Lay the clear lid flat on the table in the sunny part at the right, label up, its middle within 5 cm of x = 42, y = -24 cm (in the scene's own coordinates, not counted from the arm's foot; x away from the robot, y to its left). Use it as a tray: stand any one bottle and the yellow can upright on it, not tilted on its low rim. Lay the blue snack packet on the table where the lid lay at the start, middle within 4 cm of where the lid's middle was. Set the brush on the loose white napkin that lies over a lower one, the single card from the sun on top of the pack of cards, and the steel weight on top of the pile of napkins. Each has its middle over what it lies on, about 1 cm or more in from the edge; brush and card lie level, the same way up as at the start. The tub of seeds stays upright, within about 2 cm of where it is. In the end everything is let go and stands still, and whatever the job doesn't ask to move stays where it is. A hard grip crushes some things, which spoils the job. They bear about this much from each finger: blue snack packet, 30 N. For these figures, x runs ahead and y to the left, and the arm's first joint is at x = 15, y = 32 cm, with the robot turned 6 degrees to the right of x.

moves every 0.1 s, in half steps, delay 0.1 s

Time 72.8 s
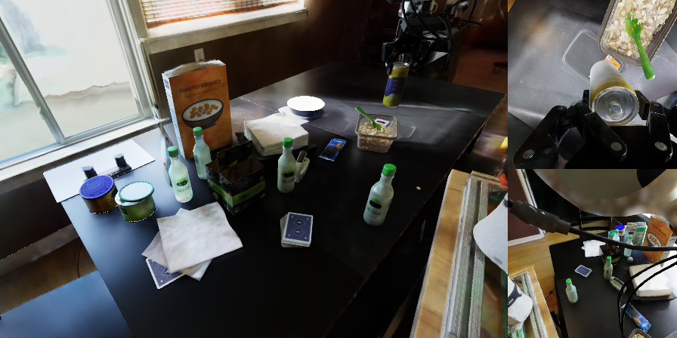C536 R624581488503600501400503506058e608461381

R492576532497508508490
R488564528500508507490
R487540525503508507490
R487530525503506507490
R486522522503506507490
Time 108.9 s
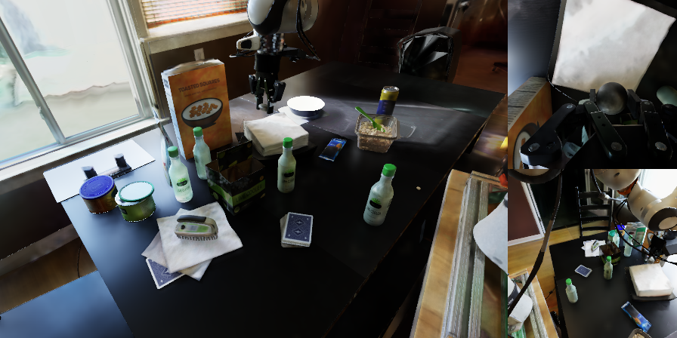C536 R508592451493599491563497422042e581469379

R538554519504504505490
R520558513503504507490
R505546508503500507490
R500542504503500507490
R495538504503498507490
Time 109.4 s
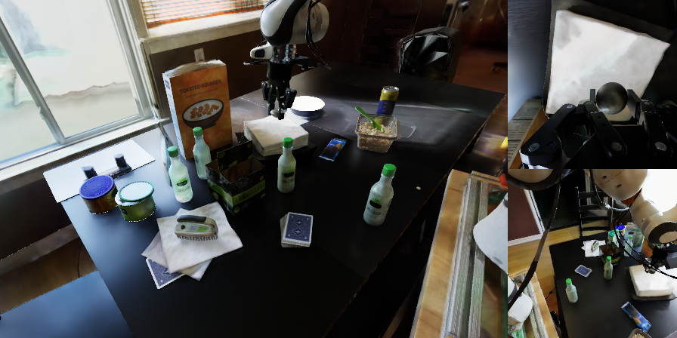C536 R514600454493599491560497420042e582471381

R492536505504498505490
R492534505504498505490
R494534506504498505490
R493532507504498505490
R493532507506498506490
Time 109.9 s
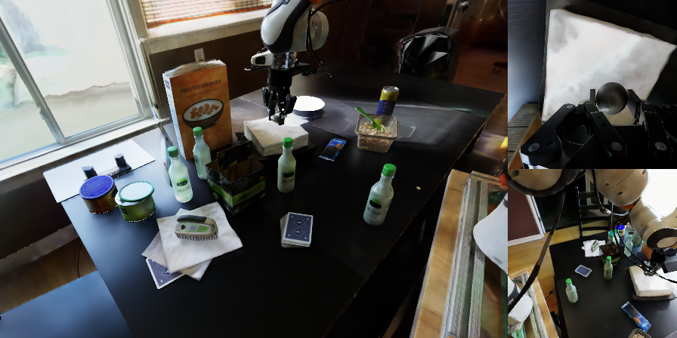C536 R515604453493599490559496419042e582473383

R490530508506498506490
R491524506504498505490
R491520506504498505490
R493514507504498505490
R492512509504498505490
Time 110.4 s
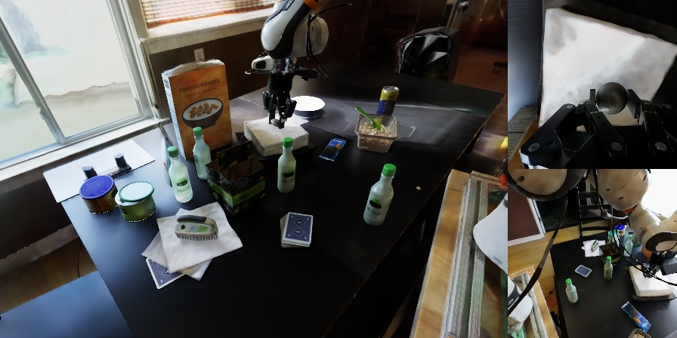C536 R515606453492599490559497419042e581474384

R492510509504498505490
R490510508504498505490
R492510505504496505490
R496508502
R497506501
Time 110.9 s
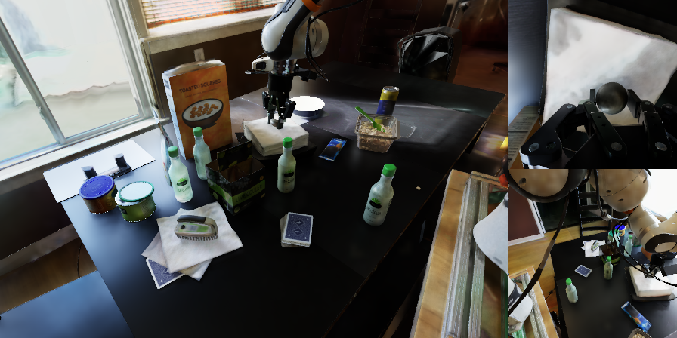C536 R514608454490599492560499420042e581475384

hold
hold
R499496497
R501496498
R503496499
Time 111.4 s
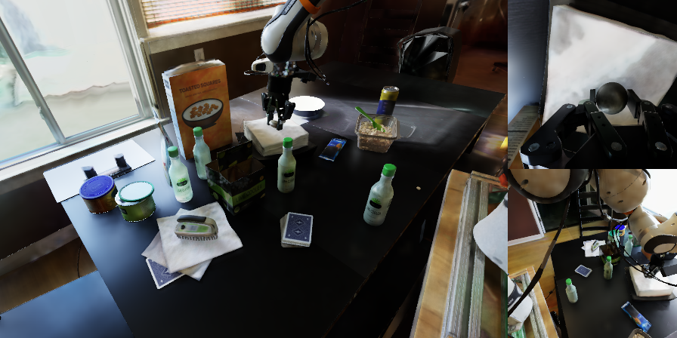C536 R513608454490599492560500420042e581475384

R503496499
R503496499
R502496497
R502496497
R502496497
R502496497500500500514
R502496497500500500513
R502498497500500500513
R502498497500500500508
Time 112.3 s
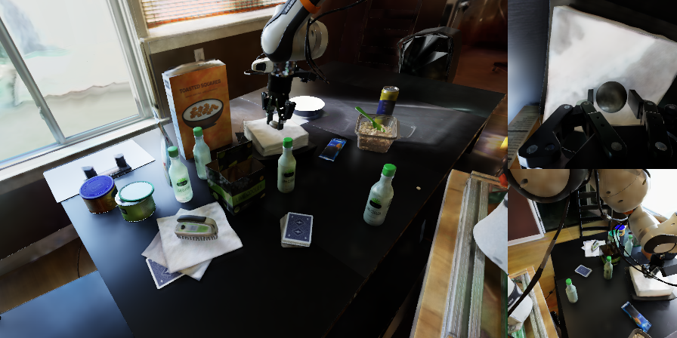C536 R513608454490599492560500420051e581475384

hold
hold
hold
hold
hold
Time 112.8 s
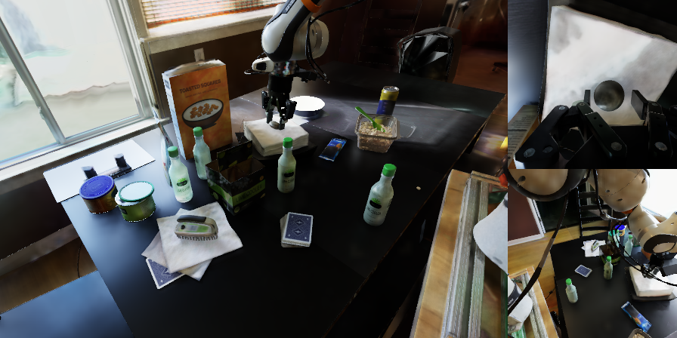C536 R514607454490599493560500420055e581473383

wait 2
R501474506501504498500
R505446508502508497500
R507422500504520493500
R511408486503534488500
R515412457503542483500
R515420434503546480500
R515438415504546479500
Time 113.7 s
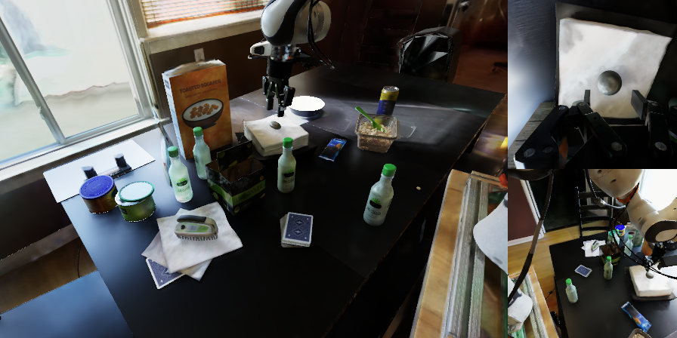C536 R513595454491600498548502412055e581467377

R519450406502546478500
R524462404503546476500
R528468406503548476500
R528472406504548474500
R527474408504546474500
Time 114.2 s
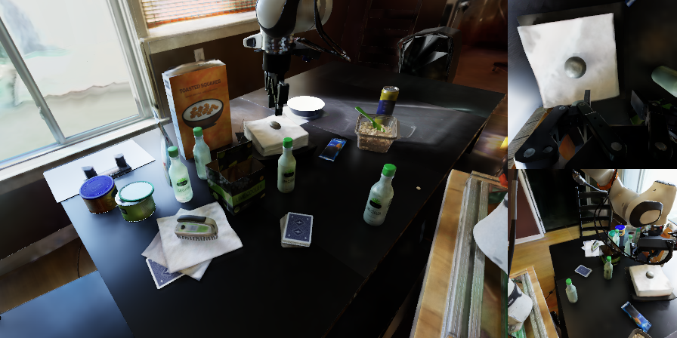C536 R513587436501600499519499402055e580457364

R524476409504546474500
R523476410504546474500
R522478412503546476500
R521480414501546475500
R520484444504534479500
